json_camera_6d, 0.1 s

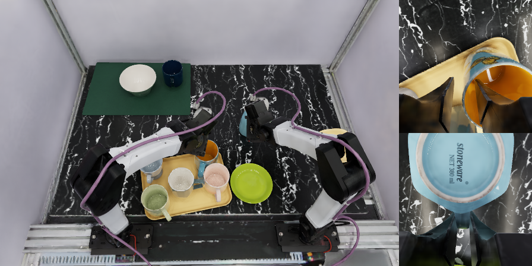R 203 11 1050, -1 -9 100, 100 0 1, 16. L -14 55 967, 12 1 99, 97 22 -11, 29. Camera 958, 0 -51 -86
{"right": {"position": [0.203, 0.011, 1.050], "rotation": [-0.002, -0.996, -0.088, 1.000, -0.003, 0.012], "gripper": 0.016}, "left": {"position": [-0.014, 0.055, 0.967], "rotation": [0.218, -0.976, -0.020, 0.969, 0.218, -0.114], "gripper": 0.029}}

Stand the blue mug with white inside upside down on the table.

{"right": {"position": [0.204, 0.020, 1.053], "rotation": [-0.014, -0.999, -0.051, 1.000, -0.015, 0.010], "gripper": 0.048}, "left": {"position": [-0.013, 0.059, 0.969], "rotation": [0.214, -0.977, -0.011, 0.969, 0.214, -0.122], "gripper": 0.029}}
